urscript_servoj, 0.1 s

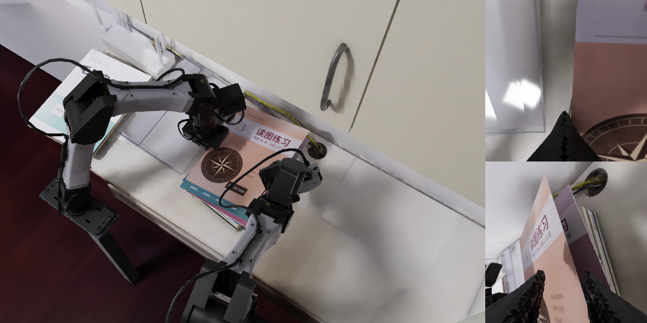R joints 9 70 37 -7 -16 50, 334 -147 121, 67 39 -64, -27 -67 -69, 41. L joints -32 111 85 -63 0 -36, 310 57 65, 1 0 -100, 5 -100 1, 0. Camera -168 -391 1266, 37 26 -89, 58 -82 0
servoj([0.1650, 1.2293, 0.6389, -0.1283, -0.2871, 0.8767]) # right
rq_move(145) # right
servoj([-0.5631, 1.9400, 1.4846, -1.0974, -0.0064, -0.6237]) # left
rq_move(255) # left

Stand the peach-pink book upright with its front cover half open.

servoj([0.1279, 1.2305, 0.6649, -0.1339, -0.6128, 0.7777]) # right
servoj([-0.5557, 1.9271, 1.4708, -1.0854, 0.0063, -0.6107]) # left
